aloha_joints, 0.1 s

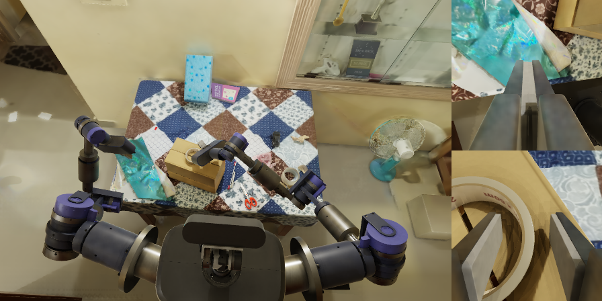R joints 147 -97 -130 -70 23 77 17, 510 148 219, 46 44 -77, 69 -72 0, 31. L joints 56 72 -95 -116 -41 137 -31, 422 452 278, 11 -22 -97, -10 -97 21, 0. Camera -133 -1 1391, 49 2 -87, 7 -100 2
[0.970, 1.264, -1.651, -2.027, -0.710, 2.395, -0.546, 0.00, 2.570, -1.691, -2.272, -1.220, 0.397, 1.351, 0.301, 0.34]

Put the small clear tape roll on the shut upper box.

[0.970, 1.264, -1.651, -2.027, -0.710, 2.395, -0.546, 0.00, 2.572, -1.690, -2.269, -1.231, 0.398, 1.363, 0.302, 0.34]
